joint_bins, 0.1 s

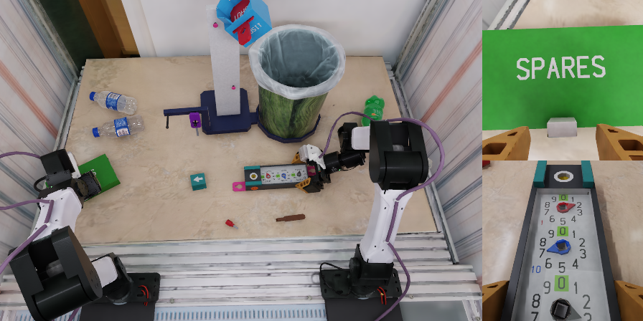R joints -2 121 62 -41 -59 -101, 314 -176 23, -5 85 -52, 100 5 -1, 68. L joints 25 69 32 -20 -3 -6, 257 433 75, 46 28 -84, 51 -86 0, 42. Camera -168 -5 967, 49 0 -87, -2 -100 -1

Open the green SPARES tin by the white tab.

128 128 128 128 128 128 74 128 130 127 130 128 128 115
